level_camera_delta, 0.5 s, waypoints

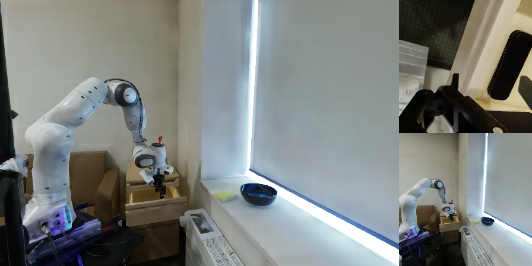R -246 548 1199, -3 98 22, -58 -19 79, 75. Camera 528, 0 12 99, 100 -2 0

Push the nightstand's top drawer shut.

R509558421502475520501
